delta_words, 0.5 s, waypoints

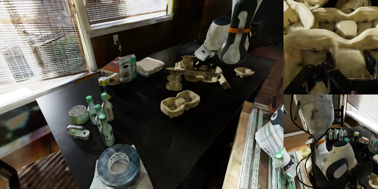R 369 412 813, 7 90 43, 97 3 -23, 59. Camera 540, -2 58 81, 100 4 0

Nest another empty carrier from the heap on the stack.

R right 1 up 6 near 18 tipnear 1 tipright 1 close 40
